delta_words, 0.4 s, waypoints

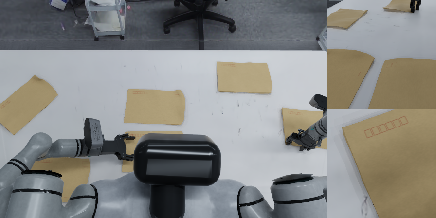R 509 930 308, -2 100 1, 90 3 -43, 47. L -114 896 291, 78 59 20, 25 0 -97, 64. Camera 944, 0 89 45, 100 0 0

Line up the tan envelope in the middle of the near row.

R away 3 ccw 8 close 1 L left 2 tipaway 0 close 1
